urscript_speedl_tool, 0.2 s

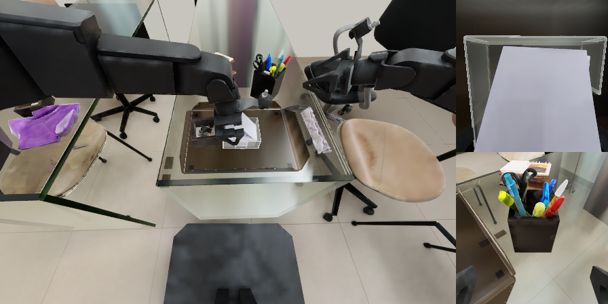R 244 265 403, -72 44 54, 60 0 80, 99. L 16 355 282, 21 98 1, 2 1 -100, 88. Base. Camera 396, 0 86 50, 100 0 0

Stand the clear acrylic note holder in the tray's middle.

speedl(in_tool([0.000, 0.000, 0.000, 0.00, 0.00, 0.00]), a=5) # right
rq_move(0) # right
speedl(in_tool([-0.004, -0.005, 0.002, 0.00, 0.00, 0.00]), a=5) # left
rq_move(135) # left
set_base([0.000, 0.000, 0.00])
